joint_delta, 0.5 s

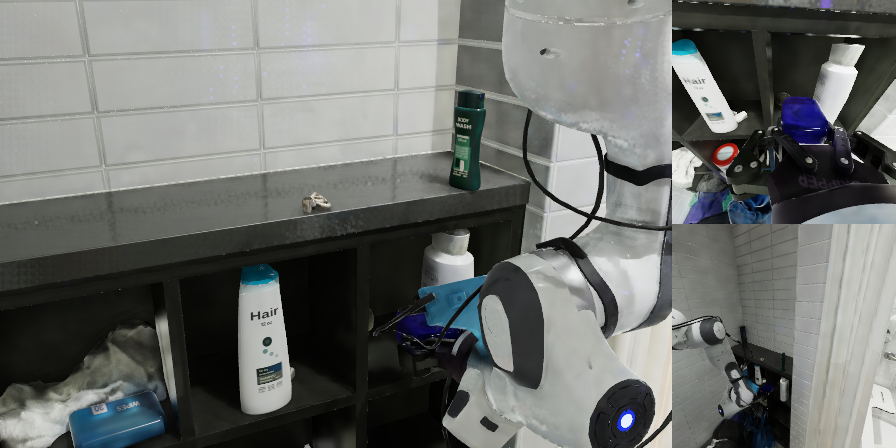R joints 11 73 -10 -105 -145 116 5, 620 -116 115, 83 -46 -32, -48 -88 2, 69. Camera 250 490 545, 62 -70 -36, -75 -66 -1

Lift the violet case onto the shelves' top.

R542248455284450533506460
